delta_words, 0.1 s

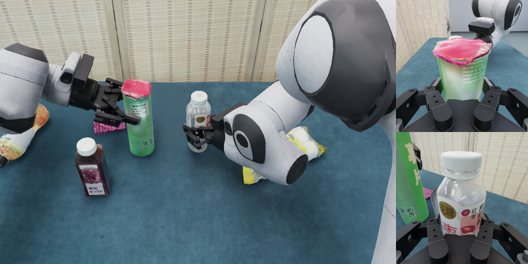R 17 683 677, -60 34 72, 77 0 64, 55. L -132 621 657, 93 36 -2, -2 -1 -100, 66. Camera 765, 2 73 69, 100 -3 0

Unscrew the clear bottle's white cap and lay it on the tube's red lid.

R up 1 near 2 tipaway 0 close 40 L right 2 down 3 away 2 tipaway 0 close 40
